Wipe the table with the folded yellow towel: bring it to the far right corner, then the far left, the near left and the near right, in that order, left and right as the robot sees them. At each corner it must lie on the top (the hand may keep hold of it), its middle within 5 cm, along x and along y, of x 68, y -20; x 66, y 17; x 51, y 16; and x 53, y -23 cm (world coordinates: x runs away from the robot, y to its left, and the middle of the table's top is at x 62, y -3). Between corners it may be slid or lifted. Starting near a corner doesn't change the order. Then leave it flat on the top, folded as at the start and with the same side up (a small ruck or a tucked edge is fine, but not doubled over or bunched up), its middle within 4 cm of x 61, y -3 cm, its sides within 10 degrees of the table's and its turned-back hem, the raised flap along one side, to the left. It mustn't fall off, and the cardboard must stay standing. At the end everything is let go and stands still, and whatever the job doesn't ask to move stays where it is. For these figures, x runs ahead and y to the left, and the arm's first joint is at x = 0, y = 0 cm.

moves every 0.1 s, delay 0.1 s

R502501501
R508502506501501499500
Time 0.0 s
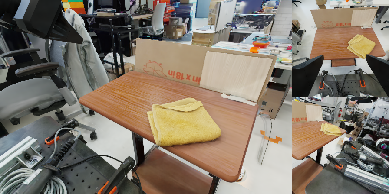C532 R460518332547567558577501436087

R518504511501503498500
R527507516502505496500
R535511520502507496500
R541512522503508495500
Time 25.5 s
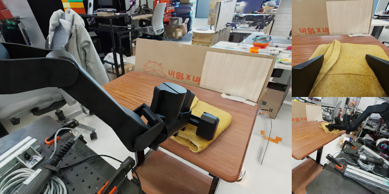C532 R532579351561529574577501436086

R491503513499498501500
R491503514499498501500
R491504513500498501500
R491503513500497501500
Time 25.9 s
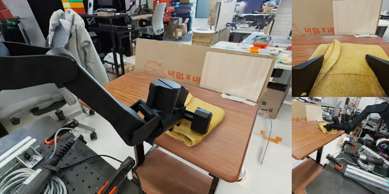C532 R528579357558529576579501439086

R490502513
R490503513499498500500
R491504513499498500500
R490503514500497501500
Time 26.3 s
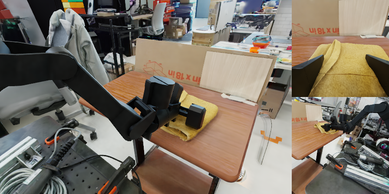C532 R525579362556529577581501441086

R491503513
R491503513499498501500
R491502513499497500500
R490503513
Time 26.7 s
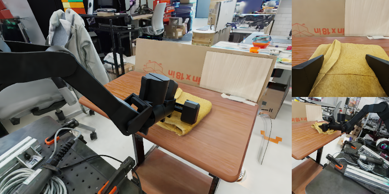C532 R522579367554529579582501443086

R491503514500498501500
R491503514500498501500
R491503514500497500500
R491504511
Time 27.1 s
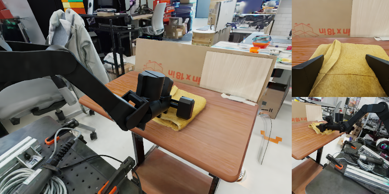C532 R519579372552529580584501446086

R492503511499498501500
R494503507
R495503507
R494503508500498500500
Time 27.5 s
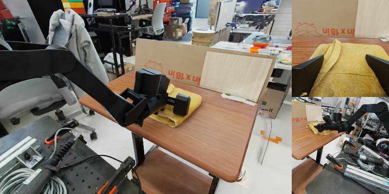C532 R517580375550530581585501447086

R494504508
R494503507
R495502507
R495504506499499501500
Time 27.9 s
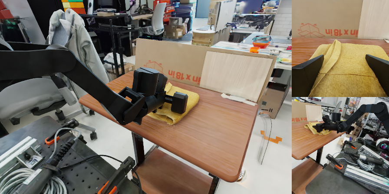C532 R515579378549529582586501449086

R495505505
R496504504
R496503505499498500500
R496503504
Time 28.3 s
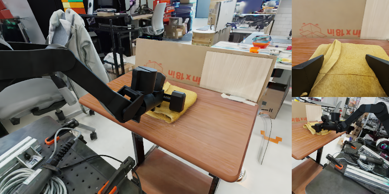C532 R514579380548529583586501449086

R497502504
R497502504
R495504505
R496503504
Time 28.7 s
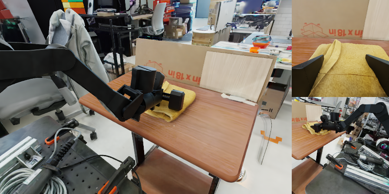C532 R513579382547529583587501450086

R496502505500499501500
R496503505
R496503505500498500500
R496503504
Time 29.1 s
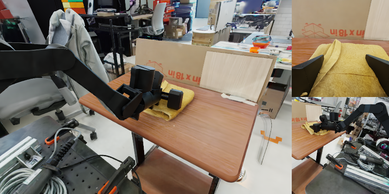C532 R512579383547529583587501451086

R497502503
R498504501
R498504501
R498504500
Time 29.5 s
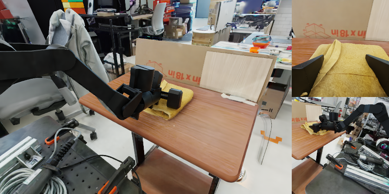C532 R512579384546529584587501452086

R498503500
R498504500
R498503500
R499504500
R499503500
R498504500
R498503501
R498503500
R498504500
R498504500
R498504501
R499504500
R498504500
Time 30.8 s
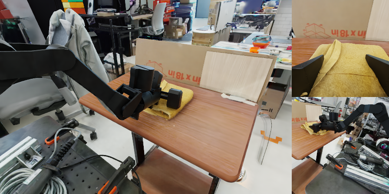C532 R512579384546529584587501452086

R498503500
R498504500
R499504500
R498498500
R497492500
R498487500
R499484501
R500481501
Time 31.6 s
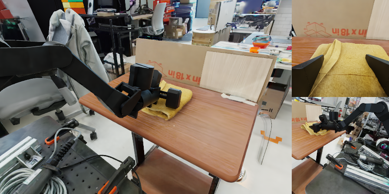C532 R511579384545532583588501452086

R500479501
R500482501
R498485496499500501500
R495487492497500502500
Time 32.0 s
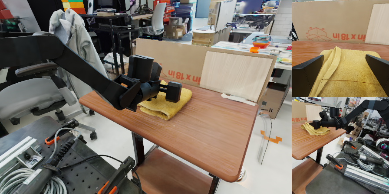C532 R510573384545532583588501452086

R494487490496500502500
R495487490496500502500
R494488490496500502500
R495489491496500501500
